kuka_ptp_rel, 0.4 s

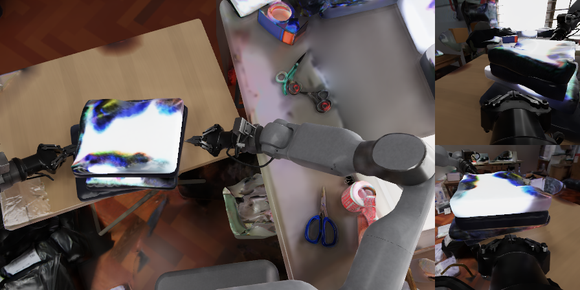R joints -147 -56 76 86 85 13 -17, 550 43 56, 27 82 -51, 95 -31 0, 0. L joints 22 -33 15 -51 -49 -11 72, 572 353 58, 42 -82 -39, -89 -45 -1, 0. Camera 114 6 1187, 34 -4 -94, -12 -99 0

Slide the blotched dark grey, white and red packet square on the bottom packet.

R: PTP_REL {A1 -1.32, A2 -0.90, A3 0.22, A4 -1.96, A5 0.01, A6 0.54, A7 -0.51}
L: PTP_REL {A1 0.26, A2 -0.29, A3 1.48, A4 1.09, A5 -1.76, A6 -1.62, A7 0.29}
